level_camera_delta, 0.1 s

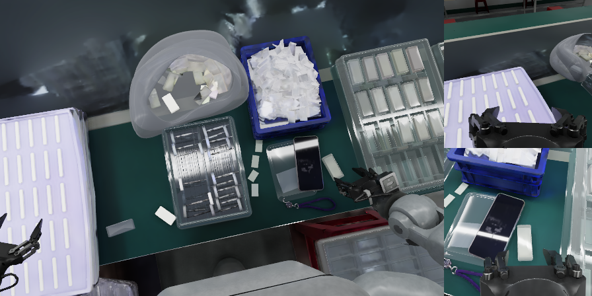R 354 1152 154, -21 88 42, 89 0 45, 61. L -484 997 27, 11 57 81, 99 1 -15, 89. Camera 1231, 0 98 20, 100 0 0

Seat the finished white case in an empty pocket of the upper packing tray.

R493520509500500500479
